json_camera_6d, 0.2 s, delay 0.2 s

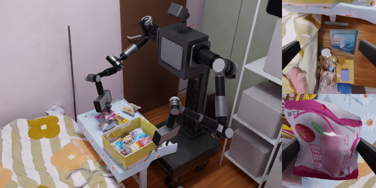R -240 149 1915, 15 85 50, -36 52 -77, 68. L 117 301 1557, -18 75 64, 77 -30 56, 76. Camera 1316, 0 -83 -56
{"right": {"position": [-0.240, 0.149, 1.915], "rotation": [0.919, 0.064, -0.388, -0.363, 0.518, -0.775], "gripper": 0.068}, "left": {"position": [0.117, 0.301, 1.557], "rotation": [-0.609, -0.596, 0.523, 0.773, -0.297, 0.561], "gripper": 0.076}}

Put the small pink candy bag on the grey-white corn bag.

{"right": {"position": [-0.240, 0.176, 1.935], "rotation": [0.918, 0.057, -0.392, -0.362, 0.522, -0.772], "gripper": 0.066}, "left": {"position": [0.115, 0.300, 1.560], "rotation": [-0.608, -0.600, 0.520, 0.773, -0.298, 0.561], "gripper": 0.076}}
